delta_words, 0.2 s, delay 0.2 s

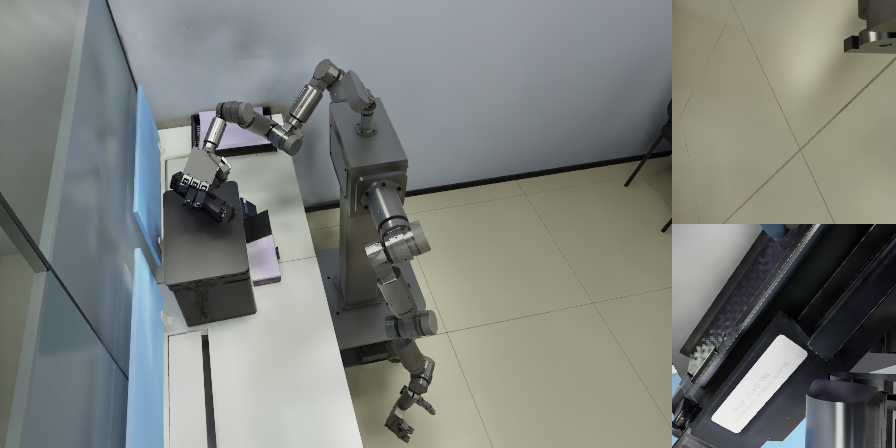R -448 1293 1250, -19 97 17, 65 0 76, 40, tips -59 -70 133, -73 -122 139, -45 -133 135, -5 -90 65. L 312 1976 736, 91 33 -24, -40 83 -38, 123, tips -62 49 146, -92 187 128, -70 213 122, -11 105 32. Base. Camera 1636, 0 76 65, 100 0 0

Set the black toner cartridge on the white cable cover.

R left 4 up 18 away 14 tipaway 0 close 40t500500500i500501500m500500500r500500500 L open 1t500500500i500500500r500500500 B500500500
